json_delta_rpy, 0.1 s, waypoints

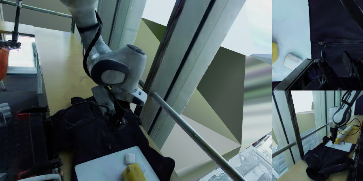R 578 -22 144, -1 2 -100, -1 100 2, 36. Camera 305 -414 608, 56 67 -48, 82 -49 29

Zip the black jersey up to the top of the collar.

{"arm": {"position": {"x": 12.0, "y": -12.7, "z": -10.0}, "rotation": {"roll": -0.5, "pitch": -0.6, "yaw": 0.9}}}
